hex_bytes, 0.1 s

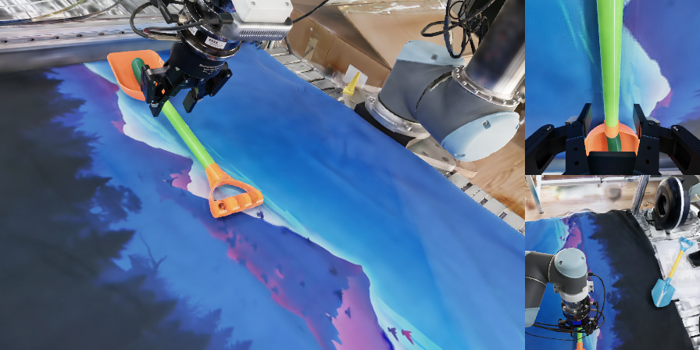R -39 395 615, -20 94 29, -82 0 -58, 54. Camera 430, 18 62 77, 96 -27 0

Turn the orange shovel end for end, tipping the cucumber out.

80A7FF81B800800800618
